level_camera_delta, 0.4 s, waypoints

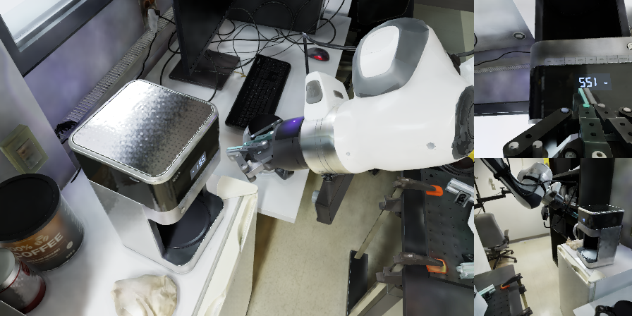R -5 448 380, -68 62 39, -50 -1 -87, 0. Camera 787, 0 77 64, 100 0 0

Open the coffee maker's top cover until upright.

R486494486502491500500
